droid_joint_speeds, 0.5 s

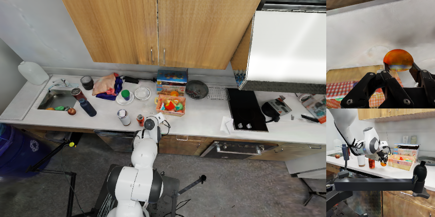R joints -1 20 11 -123 -20 176 22, 677 150 277, 51 12 -85, -13 99 6, 45. Camera 188 -96 1340, 49 18 -85, 36 -93 1

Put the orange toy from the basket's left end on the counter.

[0.12, 0.09, -0.13, -0.01, -0.02, 0.10, 0.02, 0.94]
